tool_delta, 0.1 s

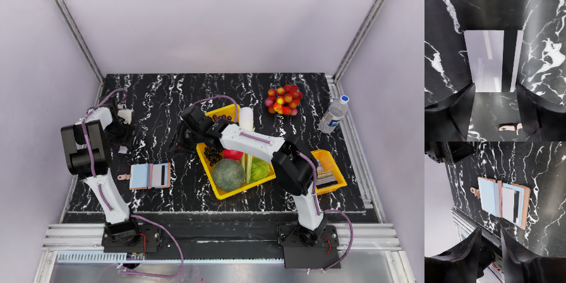R -153 827 452, -68 69 26, 71 70 0, 23. L -378 948 524, 3 99 16, 99 -1 -13, 53. Camera 963, -1 86 50, 100 1 0

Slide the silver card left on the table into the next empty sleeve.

R514504511514506510501 L497531456487504494493
